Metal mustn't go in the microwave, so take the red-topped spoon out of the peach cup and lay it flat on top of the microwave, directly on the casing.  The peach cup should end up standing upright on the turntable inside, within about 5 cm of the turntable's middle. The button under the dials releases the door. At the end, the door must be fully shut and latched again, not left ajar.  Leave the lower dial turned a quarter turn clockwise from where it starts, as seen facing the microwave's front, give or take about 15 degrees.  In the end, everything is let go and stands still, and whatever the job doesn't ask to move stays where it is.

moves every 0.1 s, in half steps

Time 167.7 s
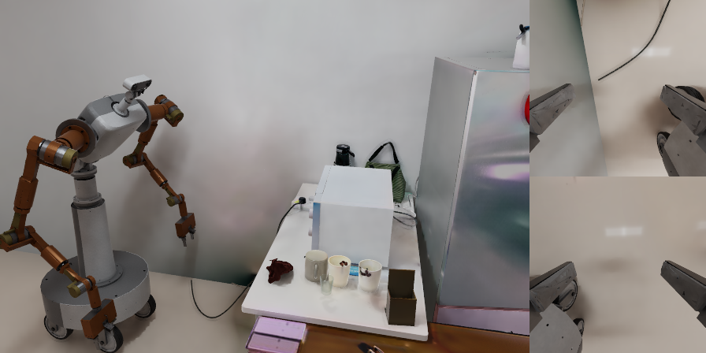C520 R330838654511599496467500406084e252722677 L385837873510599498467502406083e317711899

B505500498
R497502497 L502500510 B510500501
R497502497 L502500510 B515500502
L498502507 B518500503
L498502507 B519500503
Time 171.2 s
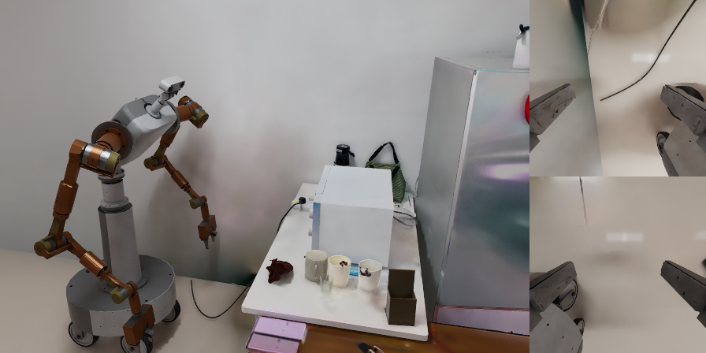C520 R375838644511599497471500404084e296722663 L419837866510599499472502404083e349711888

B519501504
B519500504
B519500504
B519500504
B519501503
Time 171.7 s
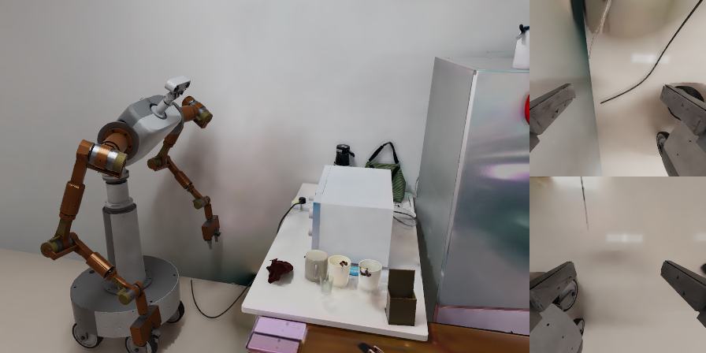C520 R382838642511599497472500404084e303722661 L424837865510599499473502404083e354711887

B519501503
B519501504
B519501504
B519501504
B519501504
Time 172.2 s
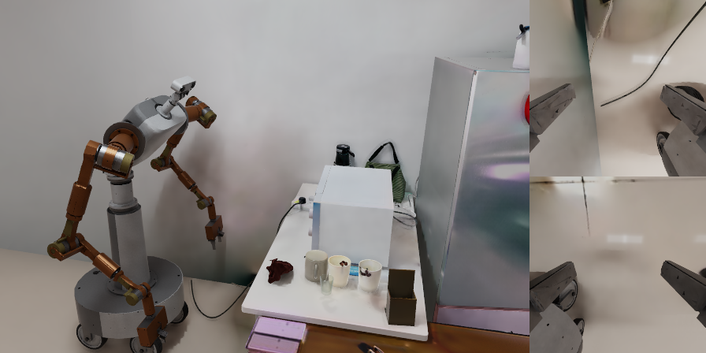C520 R389838641511599497473500404084e310722659 L429837864510599499473502404083e359711885

B519501504
B519501503
B519501503
B519501503
B520500504
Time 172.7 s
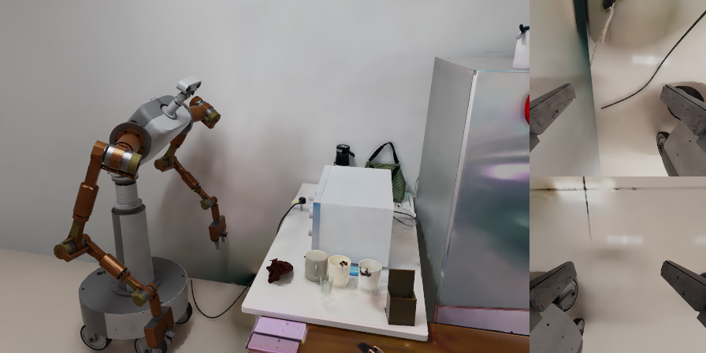C520 R396838640512599497474500403084e317722658 L434837863510599499474502403083e364711884

B520500504
B520500504
B519501504
B519501504
B519501503
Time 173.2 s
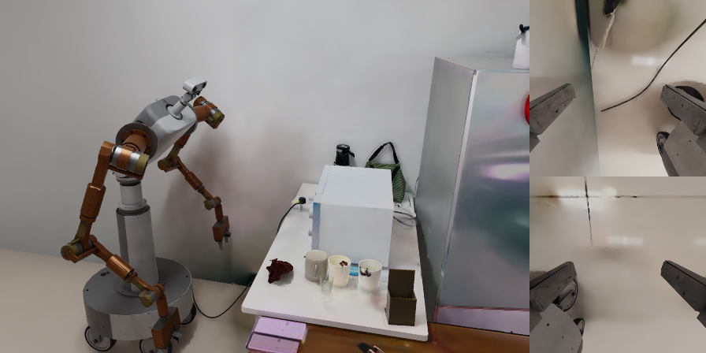C520 R403838639512599497475500403084e324722656 L439837863510599499475502403083e369711883

B519501504
B519501504
B519501504
B519501504
B519501503
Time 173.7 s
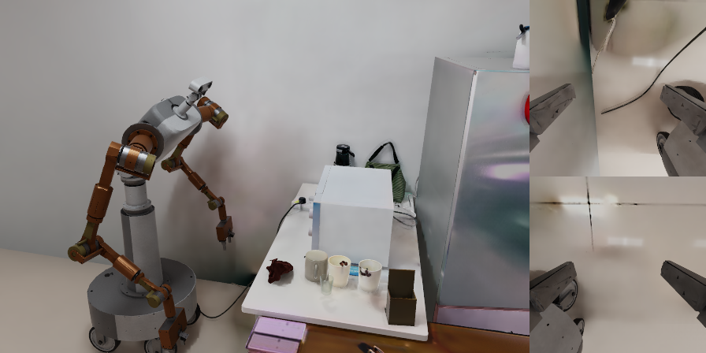C520 R410838638512599497476500403084e331722654 L445837862510599499476502403083e374711881

B519501503
B519500503
B520500504
B520500504
B520501504
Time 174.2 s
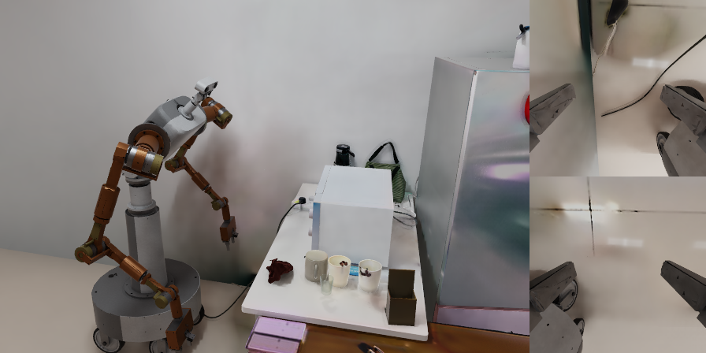C520 R417838637512599497477500403084e337722652 L450837861510599499477502403083e379711880

B519501504
B519501503
B519501503
B514501502
B509501502
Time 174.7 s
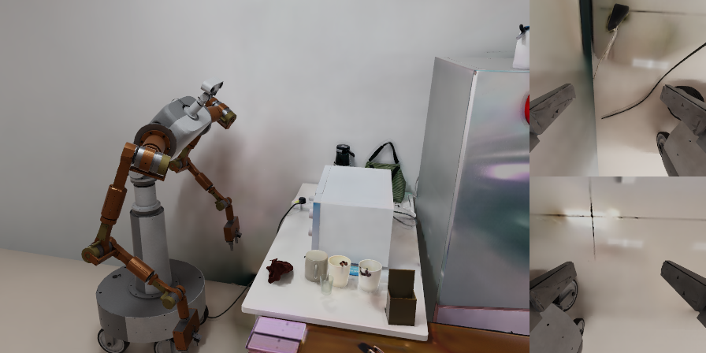C520 R424838636512599498477500403084e344722651 L455837861510599499477502403083e383711879

hold
hold
hold
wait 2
R502486493500498498500
R505472486501494496500
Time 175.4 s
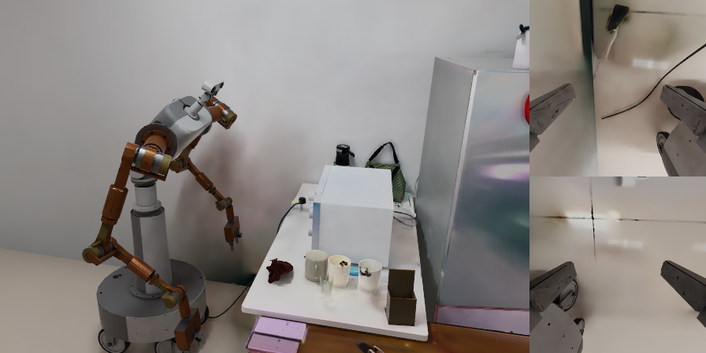C520 R425836635513599498478501402084e343721649 L455837861510599499478502403083e384711879

R514438472501488487500
R519410458502484483500
R518388446504480481500
R523376443503478477500
R523376441501476477500
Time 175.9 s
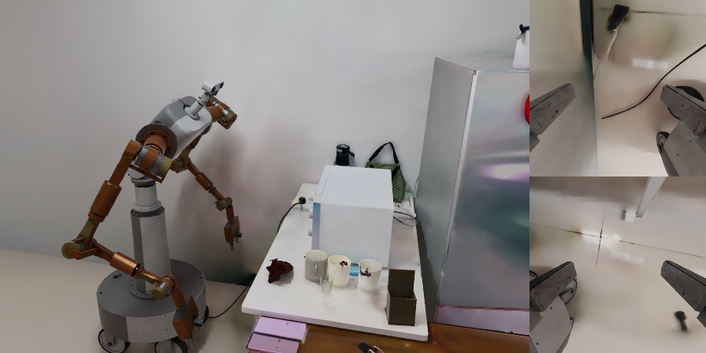C520 R431809624530595504496506400084e331710631 L455837861510599499478502403083e384711879

R523378441501476477500
R523378441503478477500
R523374443503478479500
R525374442503478479500
R527374444503478477500
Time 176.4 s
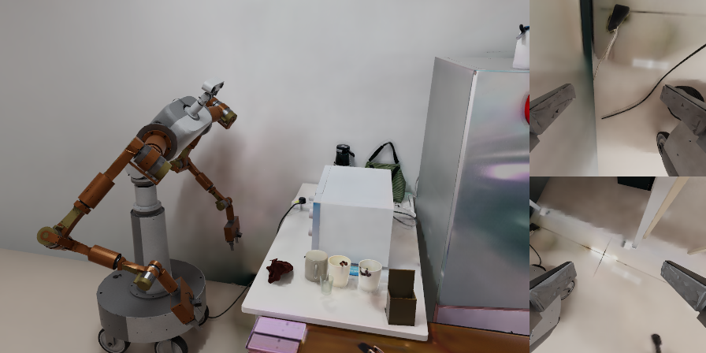C520 R439775608548586515519507402084e323690604 L455837861510599499478502403083e384711879

R530374445501478479500
R530374447502478481500
R537374450502480481500
R540374453502484483500
R546376460503484485500
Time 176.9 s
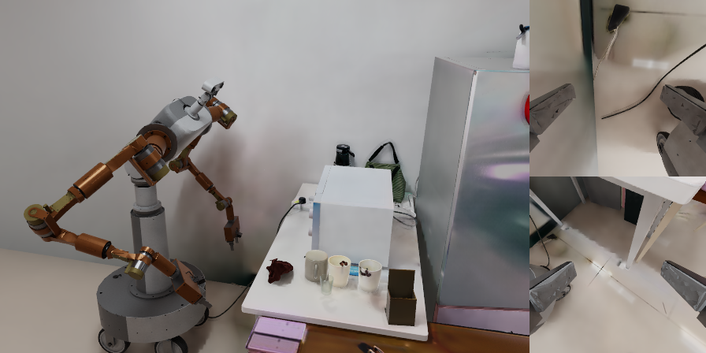C520 R449741595560576526537503407084e324670585 L455837861510599499478502403083e384711879

R552378461503486485500
R560378469501490487500
R566380474500492492500
R581386484501498496500
R589396495500504500500
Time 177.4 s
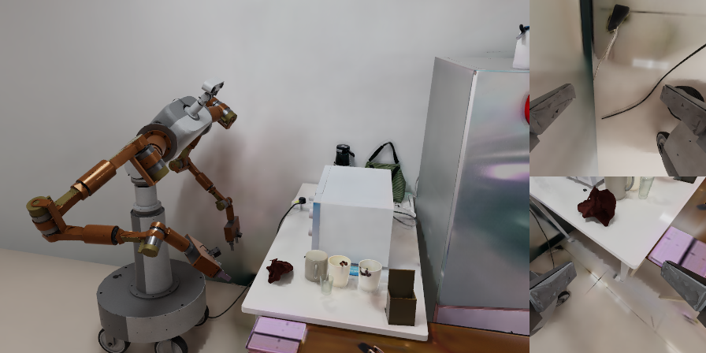C520 R467709588564571530542501409084e337661570 L455837861510599499478502403083e384711879

R605410507501520506500
R617422517504534509500
R622442528505546511489
R624458536505558513489
R623472540506564515485e727364442
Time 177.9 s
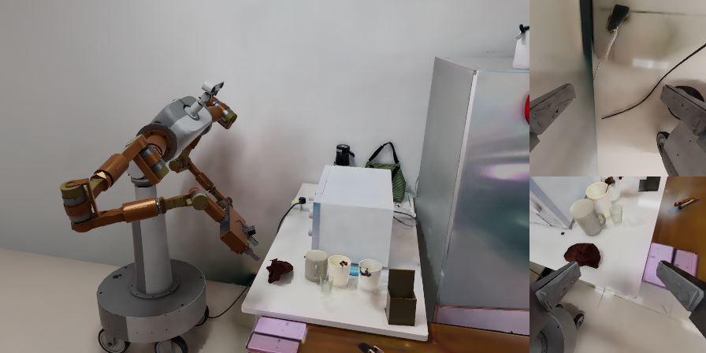C520 R495694592564576509502511401071e374640551 L455837861510599499478502403083e384711879

R624478544506570517488e757340474
R628486553509572518487e781332513
R626494553507574519489e781346555
R620498553504574517487e759382589
R606504554504566517490
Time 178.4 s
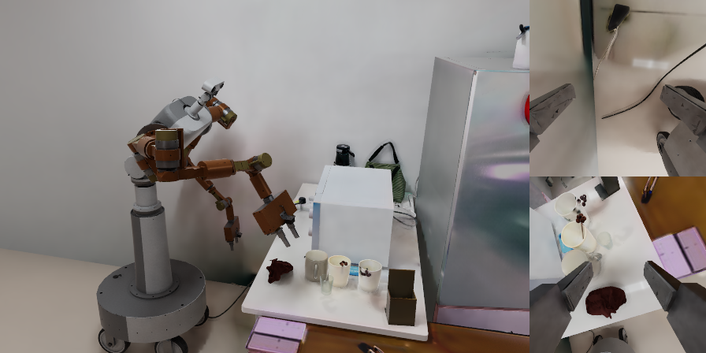C520 R525692603547586479439514422048e434609559 L455837861510599499478502402083e384711879

R592510548509562518488
R590508550508560517490
R590508549508562517487
R590510549510564518489
R587522545508560517488
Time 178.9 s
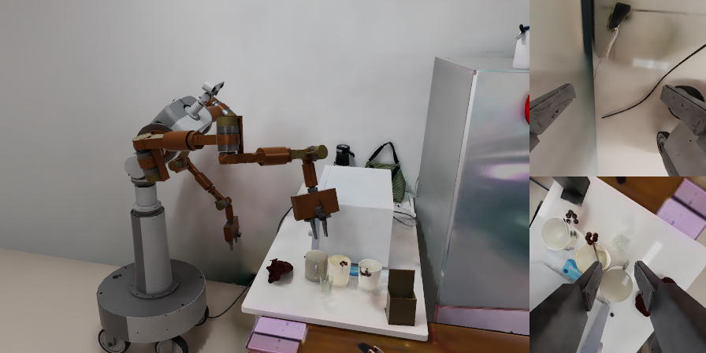C520 R550694615515593468404506471027e472608588 L454837862510599499478502402083e383711879

R585534546508554515491
R572558535504534507500
R553584525503516503500
R534564513
R518546506
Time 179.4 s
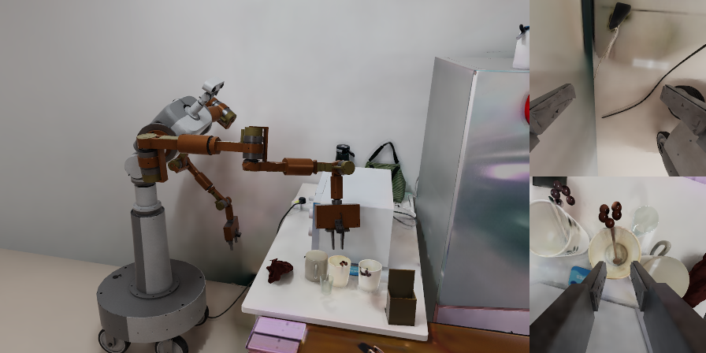C520 R564710621502595469400500494022e488621610 L454837862510599499479502402083e383711879

R506522501
R500506502
hold
hold
R504508491496496501500
R506516482494494501500
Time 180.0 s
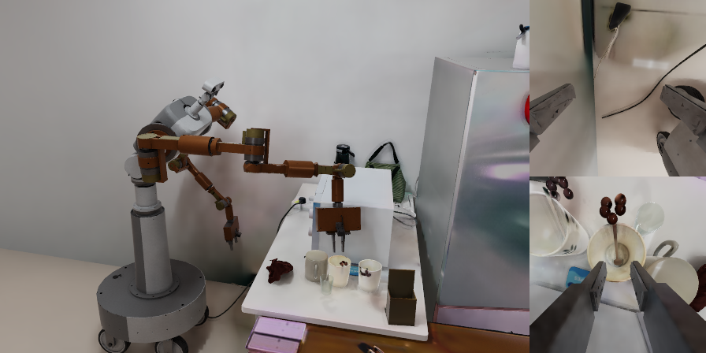C520 R565712621502595468400500492022e489623611 L454837862510599499479502402083e383711879

R507530476496494501500
R508542471496494499500
R505546476
R502546481
R501538485
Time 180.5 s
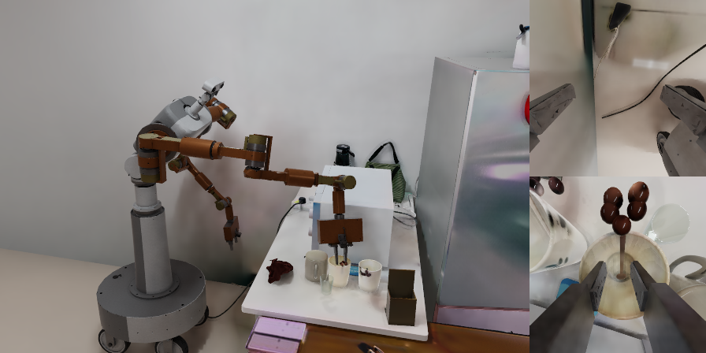C520 R567722615504594466401500489022e490628612 L454837862510599499479502402083e383711879

R500530490
R500524492
R498522492
R499512494500500502478
R500504498500500502478
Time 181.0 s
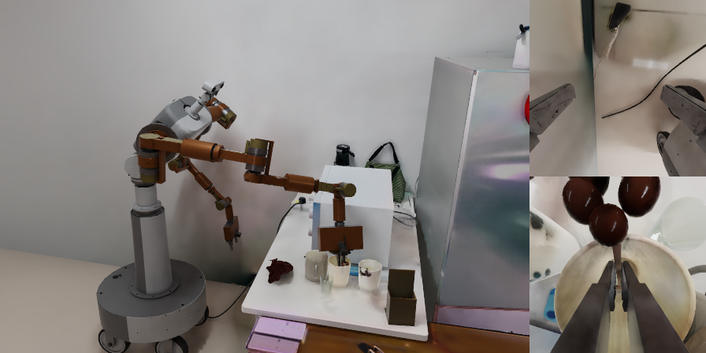C520 R567727613503594465401499489003e490631612 L454837862510599499479502402083e383711879

hold
hold
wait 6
R500488498
R499474496
R501444494
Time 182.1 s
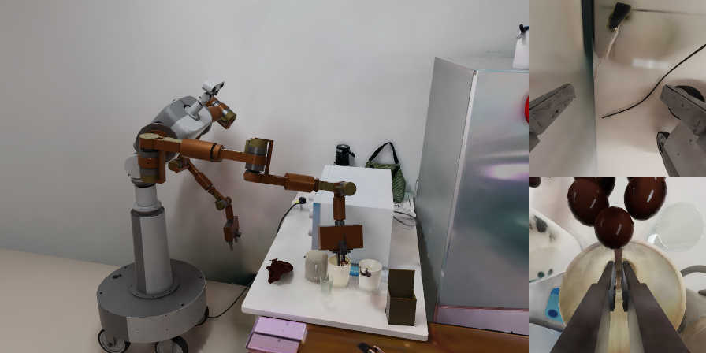C520 R567724612503594465401499489004e489629611 L454837862510599499479502402083e383711879

R502420491
R503410487
R501412487
R500438492
R503460495
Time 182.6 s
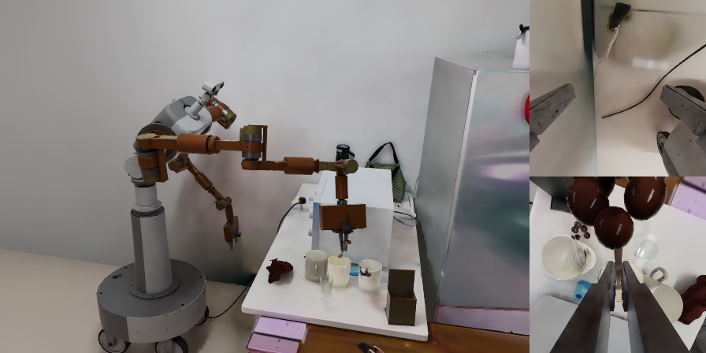C520 R568704610504594465401500489004e487619608 L454837862510599499478502402083e383711879

R501482498
R500496500
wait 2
R497486505506502499497
R497472513510506498497
R494440526522516497498
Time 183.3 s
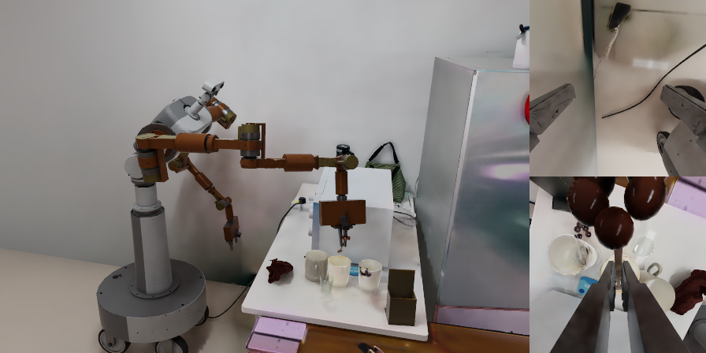C520 R566699613503596471400500492004e486616606 L454837862510599499479502402083e383711879

R493410541534522494497
R495392550541526492497
R495388559546528493498
R498400579543528492497
R502414594539526493497
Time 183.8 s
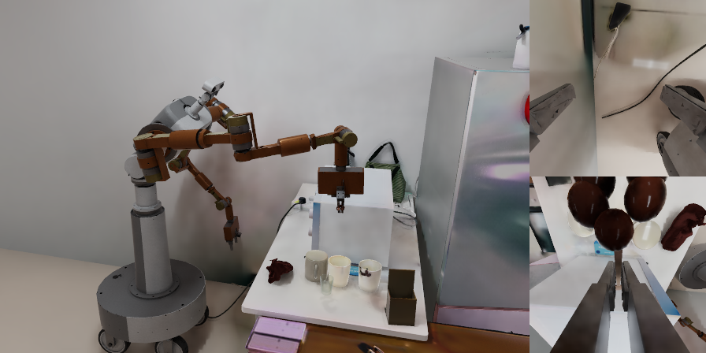C520 R566672629507599508402505519004e481608601 L454837862510599499478502402083e383711879

R506442612534520494498
R511464623530518495497
R513484624524514496497
R514494628520510497497
R514498620518510498497
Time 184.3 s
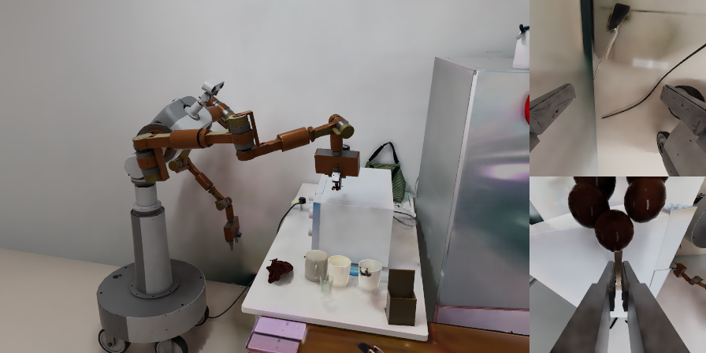C520 R568664661514594530406502535004e483609605 L454837861510599499478502402083e383711879

R514500612516510498497
R508516578512506497497
R505530548508504498497
R501540522
R499542504
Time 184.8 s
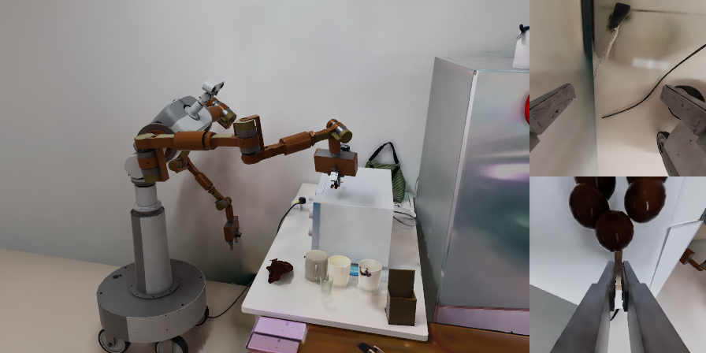C520 R571670678516591537408501539004e486613609 L454837862510599499478502402083e383711879

R500534500
R500524500
R500512500
R500504500
hold
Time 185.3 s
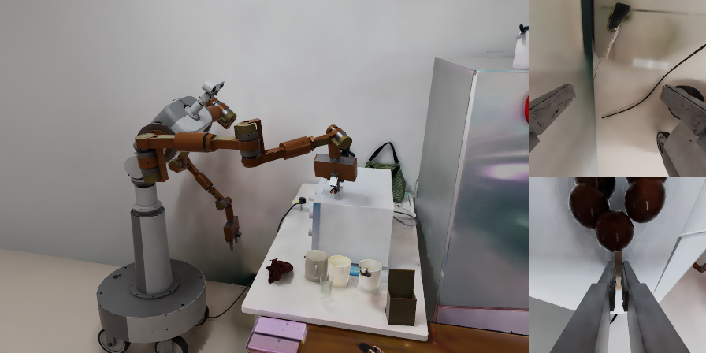C520 R570674678516591537408500539004e487615609 L454837862510599499478502402083e383711879

hold
R500500500500500500517
R500500500500500500517
R500500500500500500507
hold
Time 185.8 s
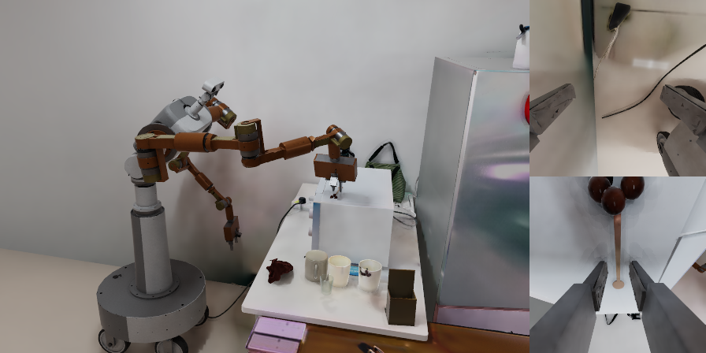C520 R570674678516591537408500539020e487615609 L454837862510599499478502402083e383711879

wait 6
R500484498
R499468496
R488458493493492496500
R477452491486486491500
R454476488471470480494
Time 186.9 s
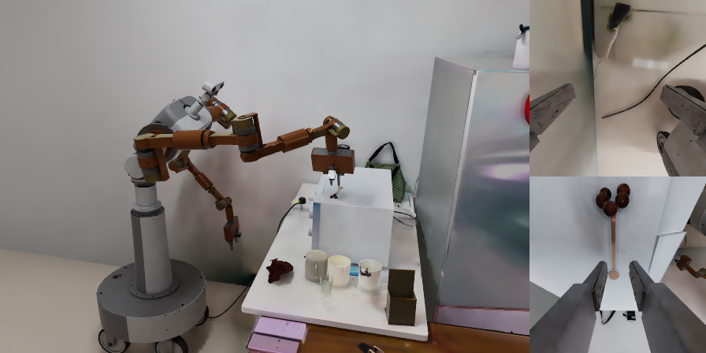C520 R567668677518593531405508531019e485610607 L454837862510599499478502402083e383711879

R435504487459456473494
R424516483451450468493
R420518482447446465494
R422526481447444465495
R426532482447444465500
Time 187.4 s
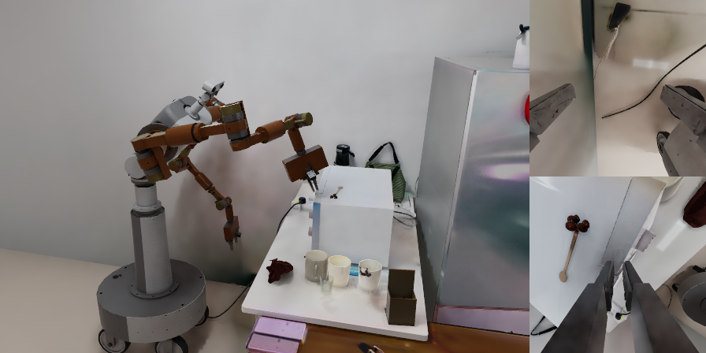C520 R546674672539592499412537472006e478599600 L454837862510599499478502402083e383711879

R432546481445444466493
R441556485447444465495
R452576487447442465500
R460588489447444465500
R466606494447444467500
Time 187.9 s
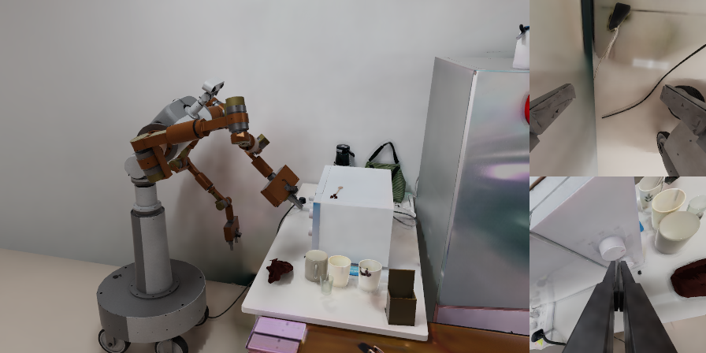C520 R534692667572568487455531416000e480598605 L454837862510599499478502402083e383711879

R475622491445442468500
R478614493452450472500
R478608493459456475500
R485574499471468482500
R488548501482482492500
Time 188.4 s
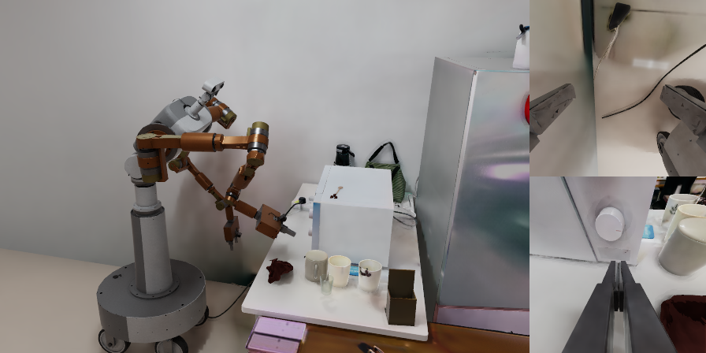C520 R529717665588548497495502400000e492618620 L454837862510599499478502402083e383711879

R496518501493492496500
R498506500
hold
hold
R508510500
